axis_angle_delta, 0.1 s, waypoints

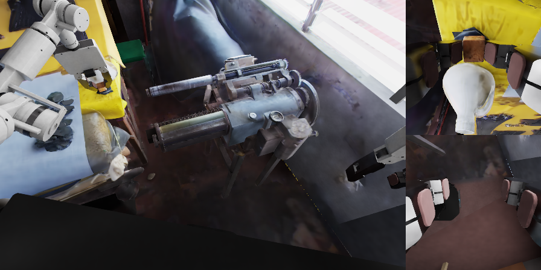R 362 -447 169, 0 0 -100, -5 -100 0, 101. L 728 663 40, 26 17 -95, -54 84 0, 39. Base. Head 10 56. Camera 63 11 722, 55 10 -83, 17 -98 0

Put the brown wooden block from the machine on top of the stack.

right position: 0.0 0.0 0.0; rotation: 0.60 -0.48 -0.65 0.1
left position: 0.0 0.0 -0.4; rotation: -0.74 -0.02 0.68 0.6; gripper: 3.8
base: -0.1 0.0 0.0
head: -0.2 -0.2
